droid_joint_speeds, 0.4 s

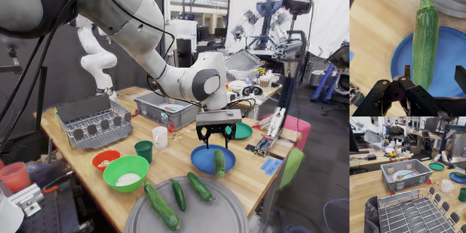R joints -35 43 27 -97 -33 138 -37, 678 -146 100, 8 -8 -99, -69 71 -11, 65. Camera 235 -523 502, 51 75 -43, 81 -58 -5

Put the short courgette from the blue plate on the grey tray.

[0.06, 0.24, -0.10, 0.12, -0.11, 0.13, 0.05, 0.25]
